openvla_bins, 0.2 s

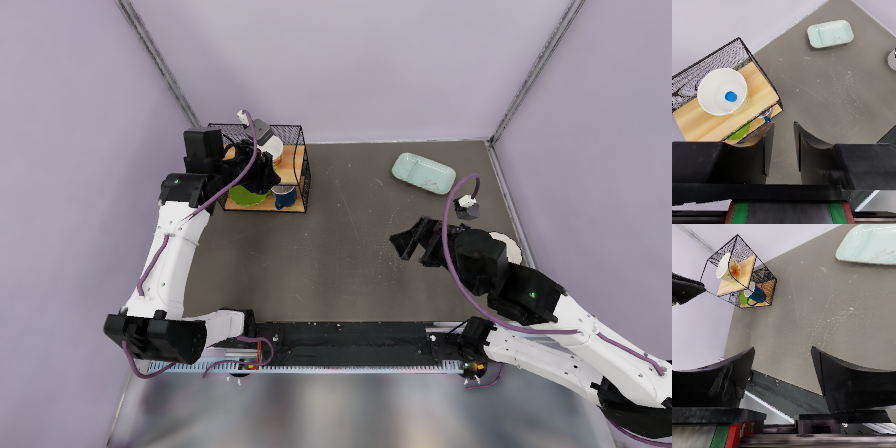R 172 35 652, -39 -51 77, 85 12 51, 91. L -160 -123 710, 55 -35 76, 78 53 -32, 32. Camera 854, -3 -49 -87

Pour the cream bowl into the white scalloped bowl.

128 128 128 128 128 128 255 123 112 138 125 117 141 87
